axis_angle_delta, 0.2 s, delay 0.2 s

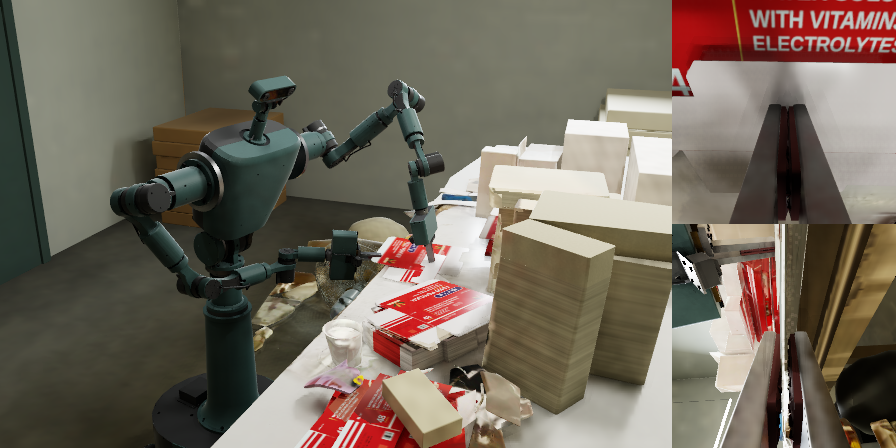R 487 221 11, 77 64 -7, -7 -2 -100, 2. L 643 280 24, 23 7 -97, -28 96 0, 0. Base. Camera 1499 -1457 831, -54 77 -34, 82 57 0

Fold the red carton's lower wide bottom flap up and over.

right position: 0.0 0.0 0.0; rotation: -0.51 -0.79 -0.34 0.1; gripper: 1.4
left position: 0.0 0.0 0.0
base: 0.0 0.0 0.0
